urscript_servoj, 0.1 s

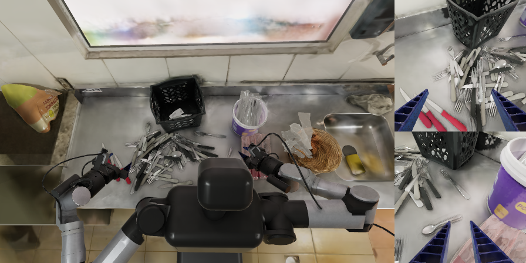R joints 10 -100 22 -145 18 14 -7, 321 -170 107, 62 60 -50, 72 -70 6, 33. L joints 65 51 69 -130 126 53 136, 245 408 215, 74 -34 -58, -40 -92 2, 103. Camera -46 38 1219, 39 2 -92, 0 -100 -2
servoj([0.1671, -1.7526, 0.3815, -2.5371, 0.3196, 0.2377, -0.1282]) # right
rq_move(174) # right
servoj([1.1297, 0.8921, 1.1981, -2.2670, 2.2018, 0.9226, 2.3793]) # left
rq_move(0) # left

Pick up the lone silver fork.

servoj([-0.2313, -1.7708, 0.7186, -2.5302, -0.0267, 0.2546, -0.3876]) # right
rq_move(176) # right
